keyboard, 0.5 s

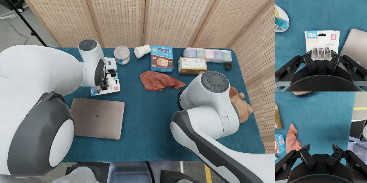R 199 666 170, 0 100 1, -4 1 -100, 85. L -184 777 371, 0 100 0, 19 0 -98, 71. Camera 832, 1 93 37, 100 -1 0

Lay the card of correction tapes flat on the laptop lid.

R> d27 r2 w6 q1 L> a4 f1 s16 x40
